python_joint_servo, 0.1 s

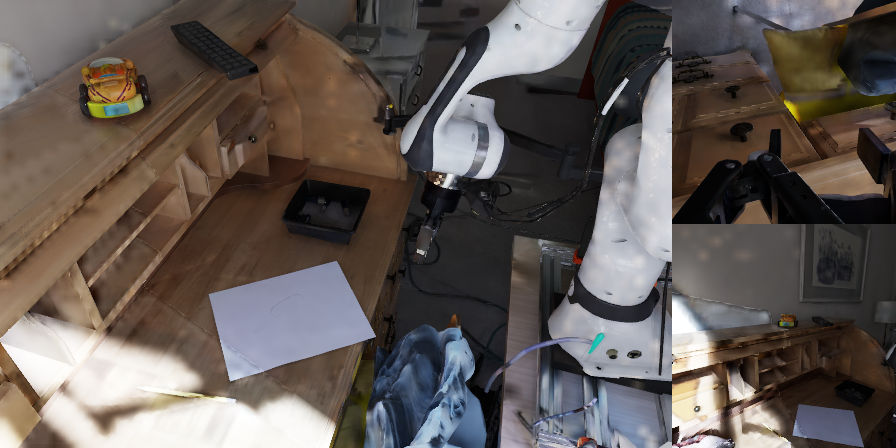R joints 9 2 -27 -162 55 159 -65, 327 -100 40, 13 24 -96, 7 96 25, 55. Camera 266 716 803, 22 -73 -65, -96 -29 0
arm.servo_j([0.151, 0.037, -0.468, -2.833, 0.965, 2.780, -1.141])
arm.gripper.move(0.055)

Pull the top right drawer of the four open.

arm.servo_j([0.032, 0.481, -0.352, -2.580, 1.645, 2.753, -1.818])
